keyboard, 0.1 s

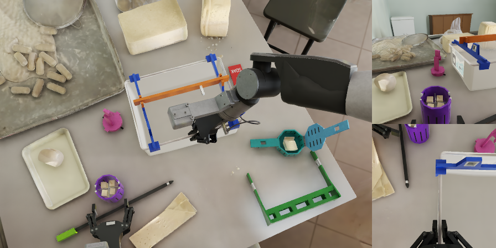R 19 877 274, -47 87 -15, -29 0 96, 6. L -185 921 105, -14 31 94, 99 0 14, 70. Camera 968, 0 94 33, 100 0 0

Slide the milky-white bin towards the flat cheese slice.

R> d1 s3 q1 x6 L> x1
